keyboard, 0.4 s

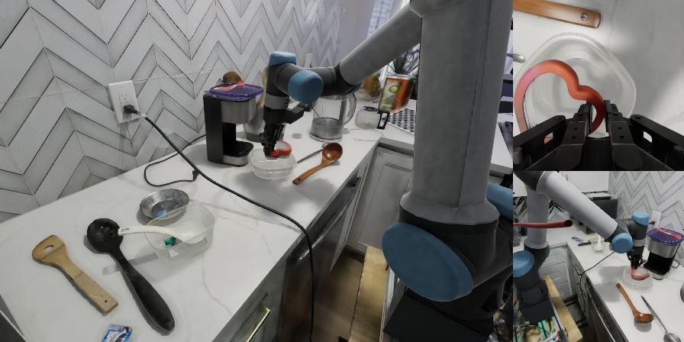R 56 373 765, -7 100 4, -54 0 -84, 14. Camera 472, 2 52 86, 100 -3 0

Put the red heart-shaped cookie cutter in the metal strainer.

> a2 r1 s2 x14
